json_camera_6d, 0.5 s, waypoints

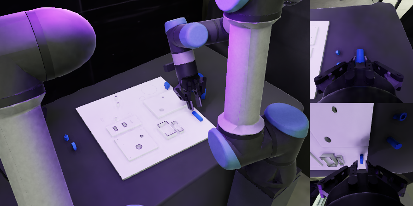R 143 2 1187, 26 93 26, 85 -34 39, 27. L -381 109 1042, 25 93 27, -85 34 -39, 26. Camera 835, 0 -76 -65
{"right": {"position": [0.143, 0.002, 1.187], "rotation": [-0.454, -0.120, 0.883, 0.854, -0.343, 0.392], "gripper": 0.027}, "left": {"position": [-0.381, 0.109, 1.042], "rotation": [0.461, 0.136, -0.877, -0.852, 0.344, -0.394], "gripper": 0.026}}

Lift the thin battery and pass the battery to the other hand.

{"right": {"position": [0.143, 0.022, 1.206], "rotation": [-0.454, -0.120, 0.883, 0.853, -0.343, 0.392], "gripper": 0.027}, "left": {"position": [-0.381, 0.109, 1.042], "rotation": [0.459, 0.135, -0.878, -0.853, 0.344, -0.393], "gripper": 0.027}}
